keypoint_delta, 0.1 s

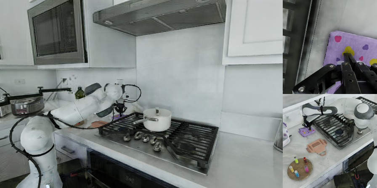R -202 433 1333, 0 100 -1, -95 0 32, 1. Camera 465, 0 17 99, 100 1 0

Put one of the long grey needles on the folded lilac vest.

R500499498498499501506499498
